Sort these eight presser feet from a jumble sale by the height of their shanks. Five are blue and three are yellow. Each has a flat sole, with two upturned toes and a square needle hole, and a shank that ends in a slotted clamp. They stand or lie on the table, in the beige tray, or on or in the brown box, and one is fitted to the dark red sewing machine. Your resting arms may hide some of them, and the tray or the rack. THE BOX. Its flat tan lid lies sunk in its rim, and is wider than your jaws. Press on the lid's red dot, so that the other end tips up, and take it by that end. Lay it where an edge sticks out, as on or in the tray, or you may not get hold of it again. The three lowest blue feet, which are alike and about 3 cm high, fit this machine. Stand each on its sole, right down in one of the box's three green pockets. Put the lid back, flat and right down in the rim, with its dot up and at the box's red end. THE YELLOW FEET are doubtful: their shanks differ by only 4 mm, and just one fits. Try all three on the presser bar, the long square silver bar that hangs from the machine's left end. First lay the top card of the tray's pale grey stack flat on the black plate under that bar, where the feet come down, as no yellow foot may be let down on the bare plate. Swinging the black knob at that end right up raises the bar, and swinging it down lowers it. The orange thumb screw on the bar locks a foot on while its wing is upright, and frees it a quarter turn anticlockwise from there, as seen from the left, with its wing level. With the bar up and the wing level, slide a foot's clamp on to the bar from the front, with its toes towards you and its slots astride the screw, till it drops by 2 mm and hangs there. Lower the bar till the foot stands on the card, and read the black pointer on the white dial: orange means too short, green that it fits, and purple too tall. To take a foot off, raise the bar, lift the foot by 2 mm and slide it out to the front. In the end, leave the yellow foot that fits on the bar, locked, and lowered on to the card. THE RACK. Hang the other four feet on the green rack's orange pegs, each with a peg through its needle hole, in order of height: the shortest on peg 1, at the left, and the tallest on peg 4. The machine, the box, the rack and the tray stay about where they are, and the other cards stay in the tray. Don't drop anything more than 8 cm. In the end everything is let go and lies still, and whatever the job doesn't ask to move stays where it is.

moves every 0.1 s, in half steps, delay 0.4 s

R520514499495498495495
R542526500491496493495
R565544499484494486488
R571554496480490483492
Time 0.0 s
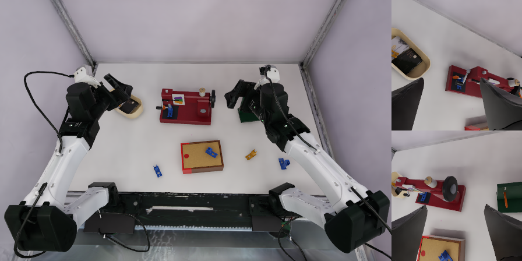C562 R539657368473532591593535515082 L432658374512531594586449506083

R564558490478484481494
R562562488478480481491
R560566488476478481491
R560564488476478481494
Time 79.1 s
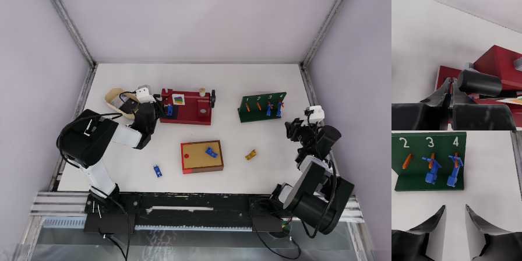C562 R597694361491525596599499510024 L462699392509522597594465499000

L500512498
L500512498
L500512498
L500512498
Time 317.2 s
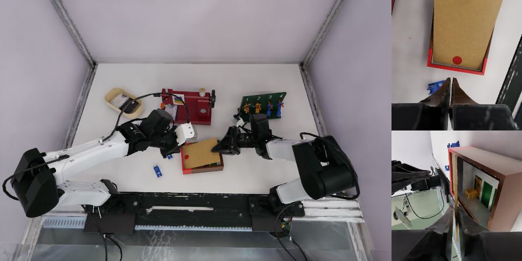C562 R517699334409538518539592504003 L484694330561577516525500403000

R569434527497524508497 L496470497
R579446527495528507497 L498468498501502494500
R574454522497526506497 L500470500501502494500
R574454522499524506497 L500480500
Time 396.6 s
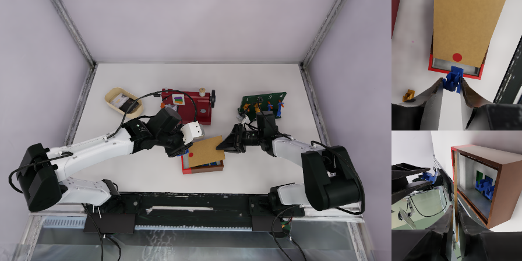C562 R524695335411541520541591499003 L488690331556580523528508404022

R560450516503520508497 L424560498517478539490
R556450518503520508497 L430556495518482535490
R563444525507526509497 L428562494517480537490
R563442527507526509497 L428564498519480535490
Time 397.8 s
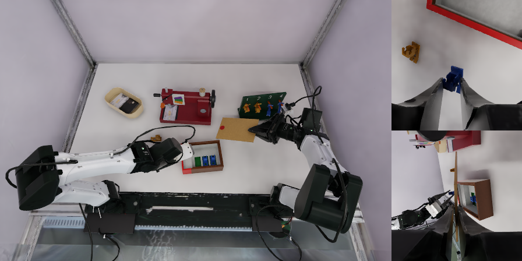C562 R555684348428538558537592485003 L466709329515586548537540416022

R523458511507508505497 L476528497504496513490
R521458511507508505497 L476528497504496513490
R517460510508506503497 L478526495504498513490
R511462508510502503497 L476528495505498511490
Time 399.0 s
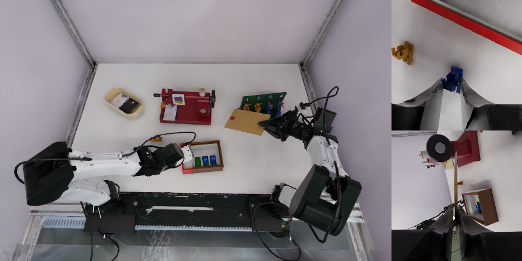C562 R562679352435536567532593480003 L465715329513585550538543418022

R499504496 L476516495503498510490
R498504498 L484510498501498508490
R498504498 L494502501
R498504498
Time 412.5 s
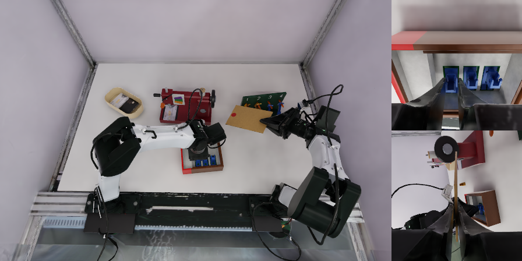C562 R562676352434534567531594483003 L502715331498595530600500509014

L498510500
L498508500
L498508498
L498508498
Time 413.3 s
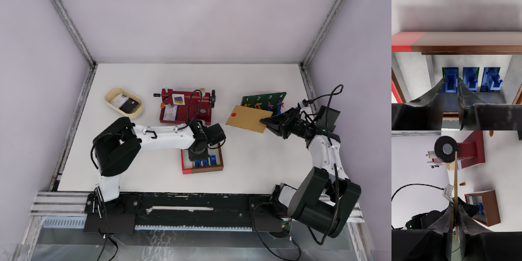C562 R562676352434534567531594483003 L502716331498595530600499509014

hold
hold
L500500498500502500514
L500500498500502500511
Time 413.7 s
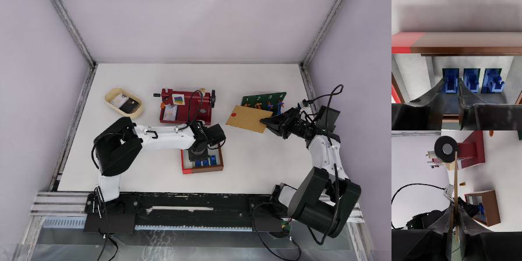C562 R562676352434534567531594483003 L502716331498595530600500509014

L500500498500500500510
hold
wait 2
L500492500
L502488500
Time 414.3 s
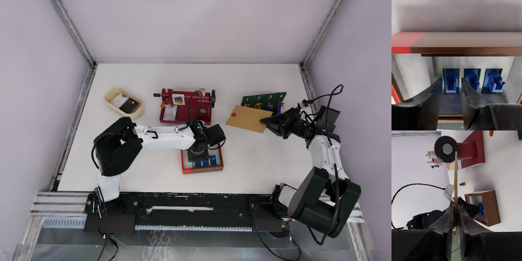C562 R562676352434534567531594483003 L501717331498595530600500509025

L502482500
L502474500
L502468500
L504462503
L507454505
L509448505
L508432503
L508418503503500494500
L508424503503500494500
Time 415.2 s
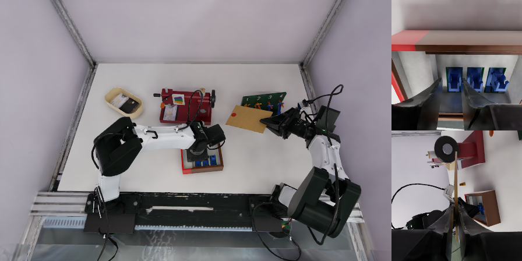C562 R562676352434534567531594483003 L500716330496596529600502509025

L506436503503500492500
L502454500503500494500
L502464500
L504466501
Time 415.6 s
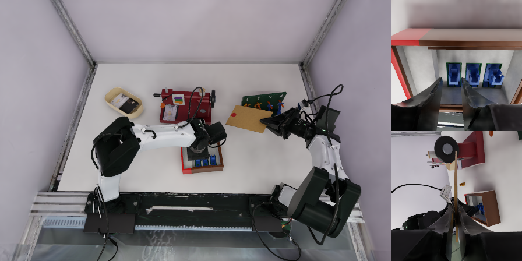C562 R562676352434534567531594483003 L501711331495596529600502509025

L506466503503500494500
L508468503503500492500
L508474503503500494500
L504486503
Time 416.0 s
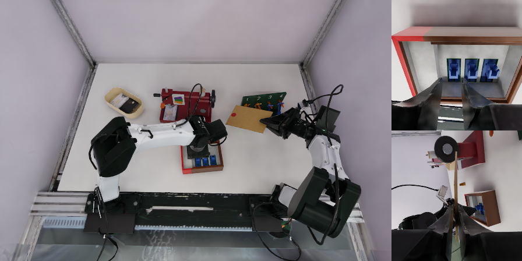C562 R562676352434534567531594483003 L501709331495596529600502509025

hold
L498506500
L498508500
L500506500
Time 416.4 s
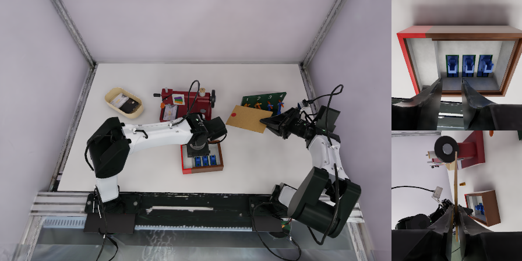C562 R562676352434534567531594483003 L502704331498595530600499509025

L500506500
L500506500
L500506500
L500506500
L500506500
L500506500
L498502500502512498500
L494498499504524497500
L490494503509538493493
L485486504511546491493
L489472507516554486491
L497468508516556484500
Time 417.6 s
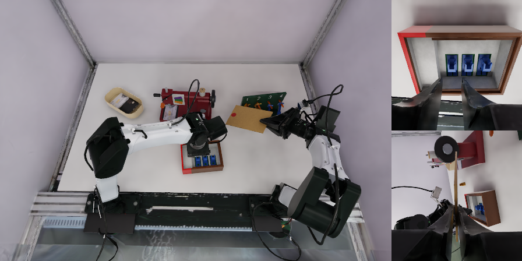C562 R562676352434534567531594483003 L502704331499595530600499506025

L497472506516558484494
L497476506516560486500
L497478508516560484494
L497478510516560484500
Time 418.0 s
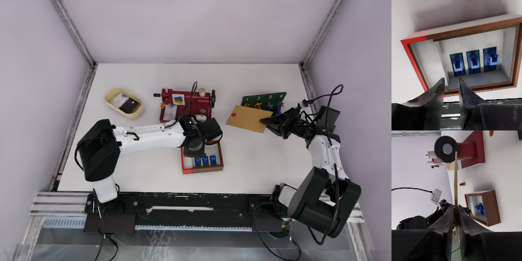C562 R562676352434534567531594483003 L499703330508594534599497484015

L496476512516558484500
L498474512517558482500
R479508489500490500497 L499476510517560482500
R458516480498480500497 L499476508517560482500
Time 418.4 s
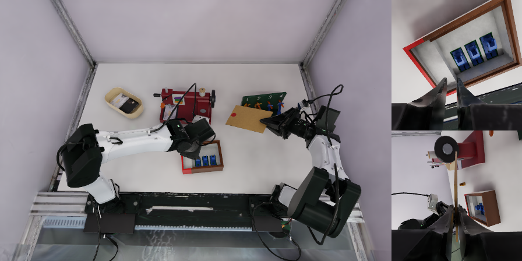C562 R562676352434534567531594483003 L497701329521591535591495458008

R436528469498468498497 L501476508519558482493
R419536459498458498497 L503476506516556484493
R429536460496464497497 L503480506514546486500
R429534456496462497497 L503482504514546486500
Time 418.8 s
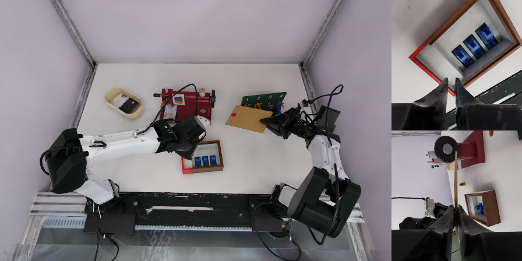C562 R561676352433534566532593484003 L495698330534588532577493436008

R428534454498462498497 L501482504514546484500
R435532459498464498497 L500484502512540485500
R431534456498464498497 L501480504512542484500
R431534458500462498497 L504480503514546484500
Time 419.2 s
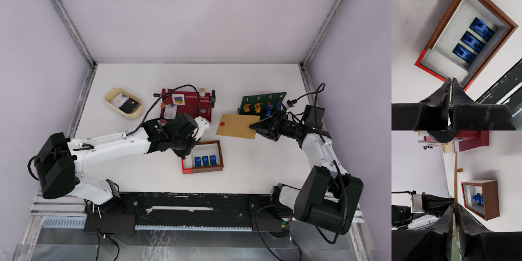C562 R550681347423536553536593489003 L494696330544585528561495421000

R436530463502466498497 L502484502512542484500
R434532465502466498497 L502484500512540484500
R438528469504470497497 L504482501510538483500
R445524474504474497497 L504484501510532485500
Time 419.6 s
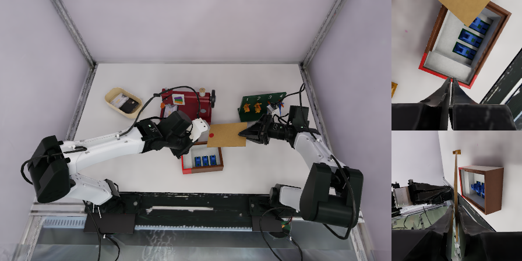C562 R540685341415538536538592494003 L492694330551583523545496411000

R450522483504484497497 L506488501508524487500
R456518494502494498497 L506492499506516489500
R458516496 L506494499503512490500
R471510502 L504494499503508490500
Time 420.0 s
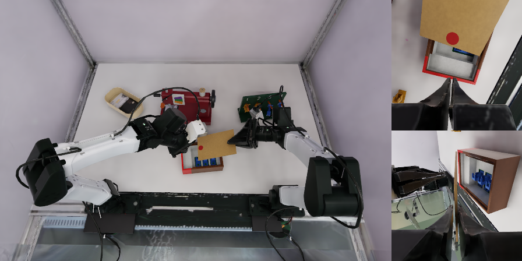C562 R529690335410538520539592501003 L491692331557580517531498405000

R477508507 L504494501503506490500
R479508507 L504494501503504490500
R477510503 L506494503501502492500
R478510501 L506494503
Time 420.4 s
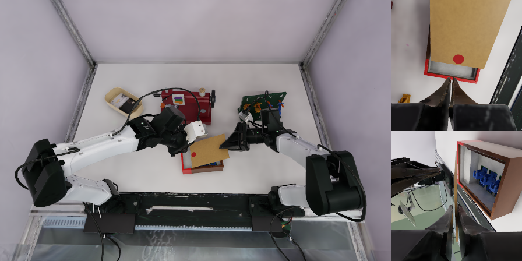C562 R523692333409539516540592503003 L492692330559580515526499403000

R481510504 L504498503
R481512504
R484514502
R488510500
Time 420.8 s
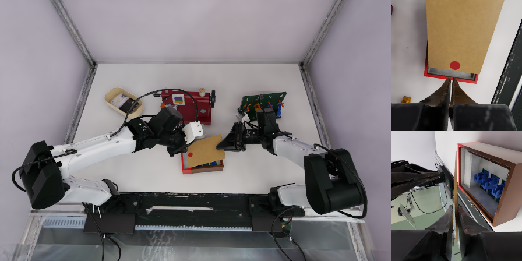C562 R520693334409539517540592503003 L492691330562577515524499403000

R492504503
R496502503
R496502501
R496502499
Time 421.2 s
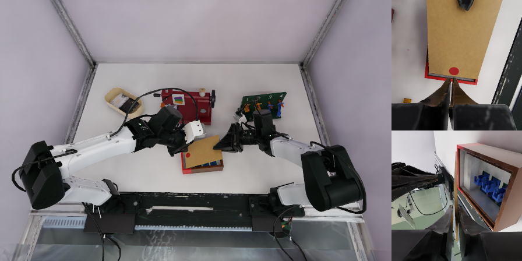C562 R518695334410539517540592502003 L492691330563577514524499403000

R496502499
R496502497
hold
hold
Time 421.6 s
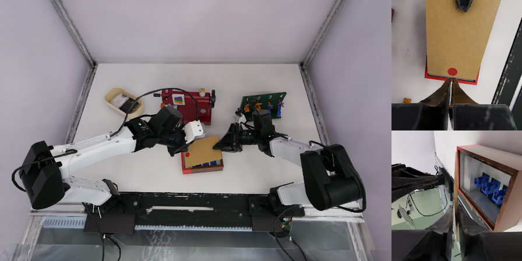C562 R518695334410539518540592503003 L492691330563577514524499403000

hold
hold
hold
hold
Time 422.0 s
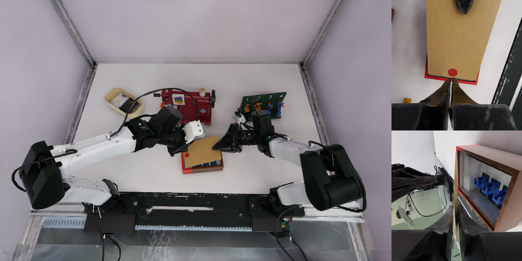C562 R518695334410539518540591503003 L492691330563577514524499403000

R500502500
R500506500
R498508502
R498512502
R496514501
R498514502
R498514502
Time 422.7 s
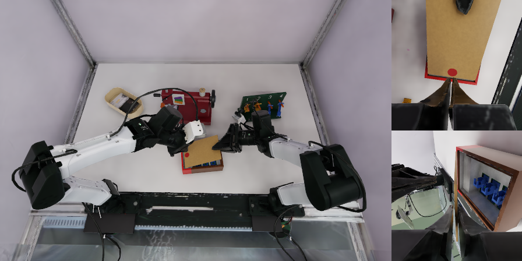C562 R518696334410539518540591503003 L492691330563577514524499403000

R498514502
R498514502
R498514502
R498512502
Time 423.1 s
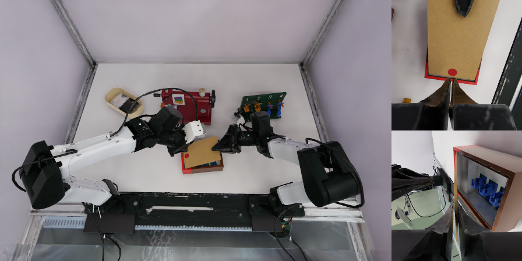C562 R517698334410539518540591503003 L492691330562577514524499403000

R498512502
R498508502
R500506500
hold
